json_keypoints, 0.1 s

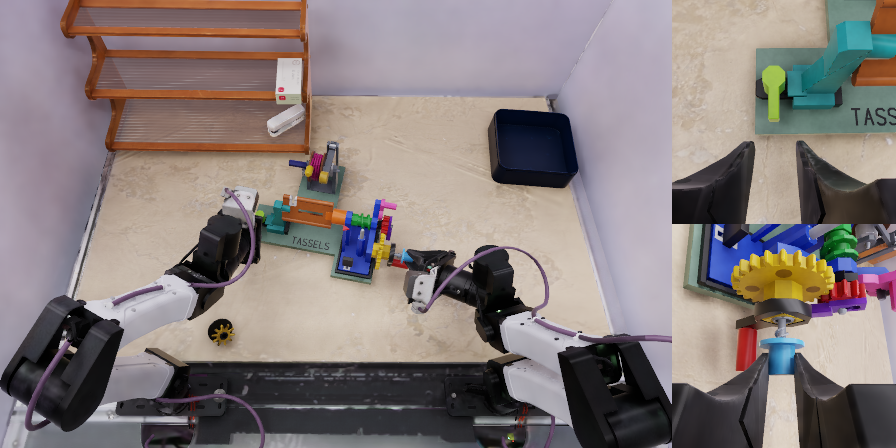R 254 -147 83, 50 81 -31, 67 -13 73, 18. L 312 180 73, 84 -19 -50, -21 -98 1, 32. Camera -154 12 966, 48 -1 -88, 0 -100 1
{"right": {"points": [193.7, -244.1, 120.5, 241.3, -144.8, 69.1, 266.4, -149.7, 96.6]}, "left": {"points": [211.1, 201.9, 133.6, 306.9, 154.5, 73.2, 317.7, 205.0, 72.8]}}

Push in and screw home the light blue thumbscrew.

{"right": {"points": [197.3, -238.6, 121.3, 250.7, -140.1, 77.1, 264.4, -142.9, 92.2]}, "left": {"points": [211.2, 202.0, 133.5, 306.8, 154.5, 73.0, 317.7, 205.2, 72.7]}}
